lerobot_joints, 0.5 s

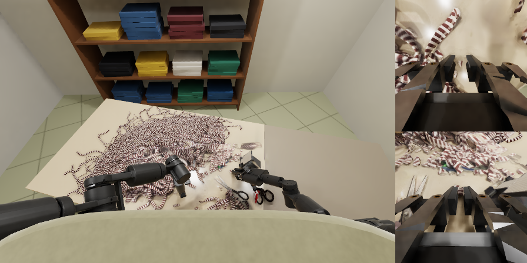R joints -75 84 85 -29 86 32 -110, 584 -208 25, 52 49 -70, 68 -74 -1, 10. L joints -120 -115 162 -15 -28 50 17, 464 102 28, 2 -3 -100, -95 -31 -1, 21. Torso joints 356. Base. Camera 120 0 963, 64 2 -77, 0 -100 -2
{"right_j1.pos": -75.5, "right_j2.pos": 84.2, "right_j3.pos": 84.8, "right_j4.pos": -29.3, "right_j5.pos": 86.2, "right_j6.pos": 32.3, "right_j7.pos": -109.7, "right_grip.pos": 13, "left_j1.pos": -120.3, "left_j2.pos": -115.4, "left_j3.pos": 162.0, "left_j4.pos": -15.2, "left_j5.pos": -28.0, "left_j6.pos": 49.8, "left_j7.pos": 17.4, "left_grip.pos": 27, "t1.pos": 356.4, "forward.pos": 0.0, "left.pos": 0.0, "turn_left.pos": 0.0}

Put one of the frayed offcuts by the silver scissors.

{"right_j1.pos": -75.5, "right_j2.pos": 84.2, "right_j3.pos": 84.9, "right_j4.pos": -29.5, "right_j5.pos": 86.2, "right_j6.pos": 32.3, "right_j7.pos": -109.5, "right_grip.pos": 41, "left_j1.pos": -120.3, "left_j2.pos": -115.4, "left_j3.pos": 162.2, "left_j4.pos": -15.2, "left_j5.pos": -28.2, "left_j6.pos": 49.8, "left_j7.pos": 17.4, "left_grip.pos": 29, "t1.pos": 356.4, "forward.pos": 0.0, "left.pos": 0.0, "turn_left.pos": 0.0}
